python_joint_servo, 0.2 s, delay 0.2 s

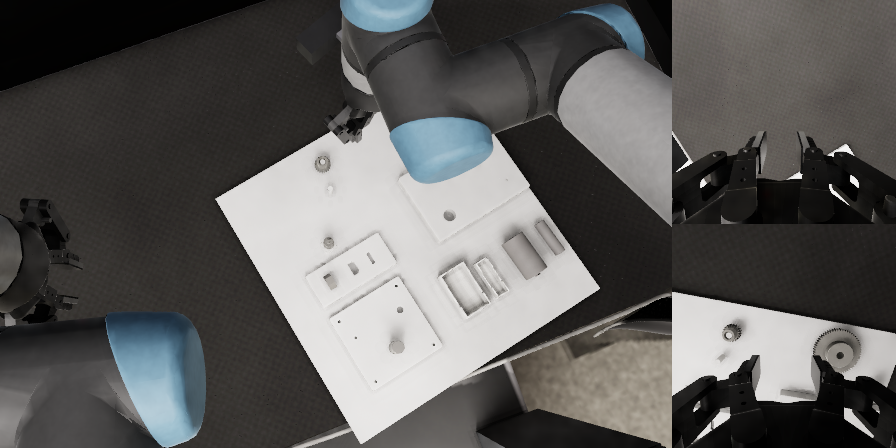R joints -178 -67 102 -124 -90 -21, 580 -92 95, -1 0 -100, 40 -92 0, 46. L joints -193 -93 111 -108 -90 -81, 469 280 224, 0 0 -100, 93 -37 0, 28. Camera 317 44 833, 19 -7 -98, -32 -95 0
right.servo_j([-3.101, -1.175, 1.774, -2.161, -1.575, -0.364])
right.gripper.move(0.046)
left.servo_j([-3.364, -1.617, 1.939, -1.888, -1.576, -1.409])
left.gripper.move(0.028)

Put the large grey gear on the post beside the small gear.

right.servo_j([-3.110, -1.185, 1.766, -2.151, -1.575, -0.373])
